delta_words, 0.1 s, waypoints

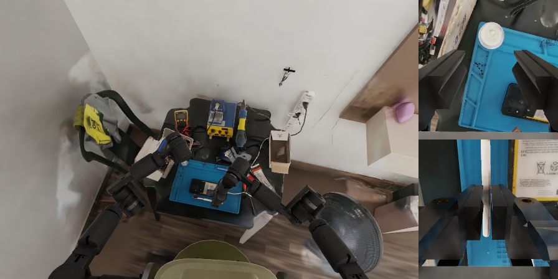R 32 1211 294, -15 99 2, 21 1 98, 7. L -128 1130 479, -1 99 17, 100 0 3, 46. Camera 1257, 1 89 46, 100 -1 0

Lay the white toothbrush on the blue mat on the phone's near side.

R left 5 away 1 ccw 1 close 4 L right 6 near 3 tipnear 1 open 1
